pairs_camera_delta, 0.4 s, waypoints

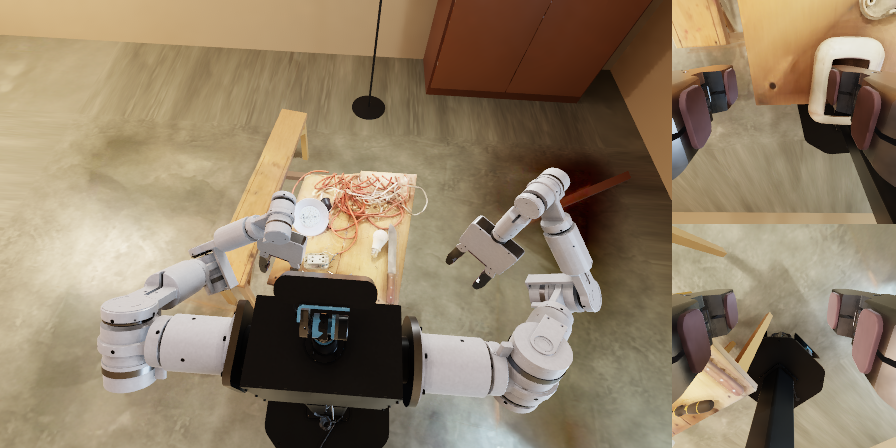R 440 164 1243, -2 47 88, 65 68 -34, 101. L -206 181 1334, -16 54 83, 93 35 -6, 102. Camera 1273, 1 -50 -86

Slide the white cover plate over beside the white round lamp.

R: position x=+2 y=+1 z=+1 | L: position x=-12 y=-20 z=+11 rotation rx=+0.5 ry=+1.1 rz=-0.5
